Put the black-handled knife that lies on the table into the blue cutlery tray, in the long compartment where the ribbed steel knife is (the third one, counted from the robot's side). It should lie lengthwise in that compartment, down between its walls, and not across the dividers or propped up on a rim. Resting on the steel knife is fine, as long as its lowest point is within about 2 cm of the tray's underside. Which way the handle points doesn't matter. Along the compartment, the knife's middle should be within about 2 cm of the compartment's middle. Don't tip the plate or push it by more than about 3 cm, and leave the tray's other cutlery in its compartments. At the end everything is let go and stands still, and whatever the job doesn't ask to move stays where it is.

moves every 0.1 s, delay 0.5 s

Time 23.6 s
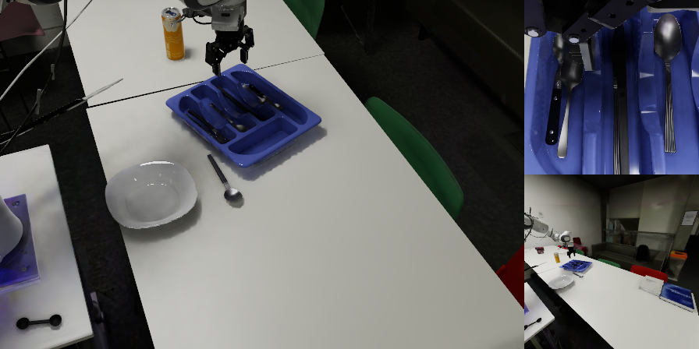C546 R474747580499600499576501565087e385641513

done
